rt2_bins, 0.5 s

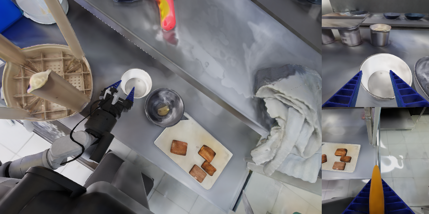R 106 -455 284, 74 2 -67, 2 -100 -1, 19. L 363 282 121, 96 14 -26, 14 -99 0, 58. Camera 213 147 760, 24 -5 -97, 56 -81 18

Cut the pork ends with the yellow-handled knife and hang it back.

0 161 154 146 138 140 131 255 128 128 128 128 128 128 110
